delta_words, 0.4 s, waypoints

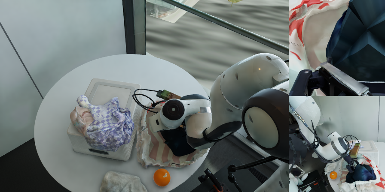R 121 847 554, 8 90 44, 90 13 -43, 88. Camera 969, 0 76 65, 100 0 0

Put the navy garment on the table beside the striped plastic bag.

R right 5 down 47 near 1 tipnear 3 ccw 13 tipright 4 open 1
